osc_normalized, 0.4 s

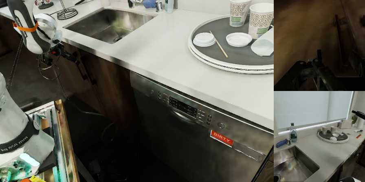R 235 516 677, 42 15 -89, -39 92 -3, 51. Camera 274 -494 1207, 20 72 -67, 90 -41 -17

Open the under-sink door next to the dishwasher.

[-0.040, 0.080, 0.035, 0.037, -0.033, 0.006, -0.16]
